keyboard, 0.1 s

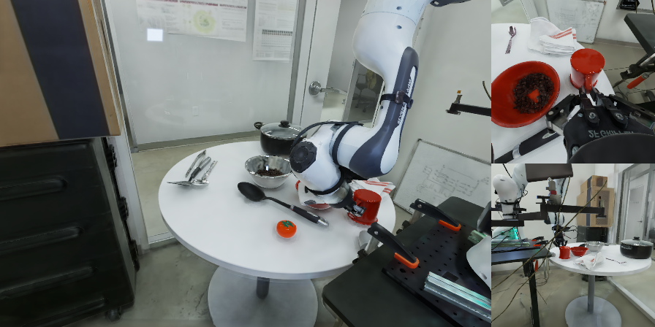R 339 446 587, 63 69 36, 53 -4 -85, 14. Camera 506, 1 45 89, 100 -3 0

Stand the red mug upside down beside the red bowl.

> f3 x14
